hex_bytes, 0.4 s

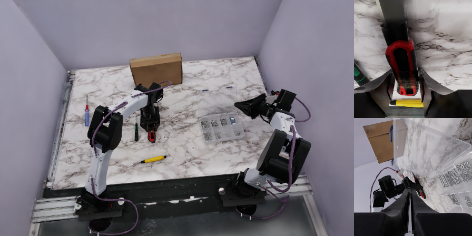R 270 790 502, -54 47 70, 26 88 -39, 0. L -145 936 457, -1 100 -2, 99 1 11, 36. Camera 949, -1 88 48, 100 2 0

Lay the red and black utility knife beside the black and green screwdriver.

800800800800800800FFF7F280380F80B7F480B440
